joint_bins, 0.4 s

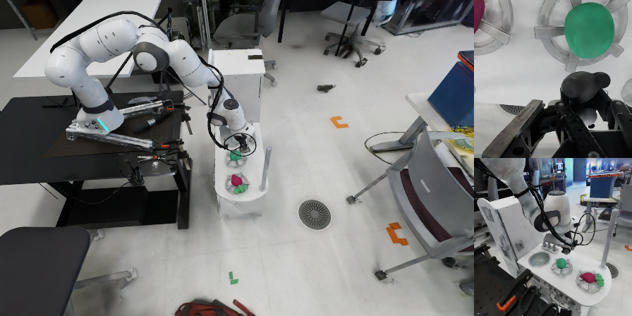R joints 2 69 -4 -88 25 168 -31, 682 -37 113, 19 3 -98, -16 99 0, 34. Camera 621 -861 1137, 1 60 -80, 100 -3 -1

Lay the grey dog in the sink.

133 124 137 116 120 136 115 0
